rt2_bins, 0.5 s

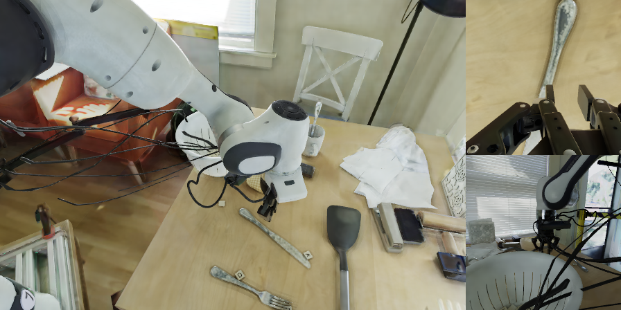R 607 -45 72, -2 1 -100, 88 48 -1, 30. Camera 328 -348 688, 35 63 -70, 87 -50 -2

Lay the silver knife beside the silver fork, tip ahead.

0 121 123 126 128 127 100 167
